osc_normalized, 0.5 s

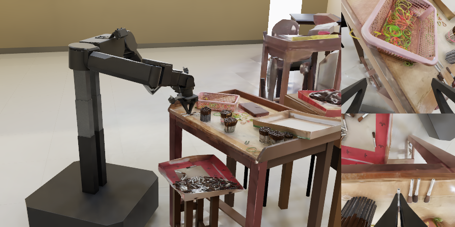R 443 38 30, 8 8 -99, -77 63 -1, 2. L 368 224 65, 78 -3 -63, 27 -89 37, 99. Camera 998 -1725 695, -33 88 -34, 94 35 0

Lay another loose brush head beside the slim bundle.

[0.000, 0.003, -0.016, -0.007, 0.000, -0.008, 0.66, 0.000, 0.000, 0.000, 0.000, 0.000, 0.000, -0.98]
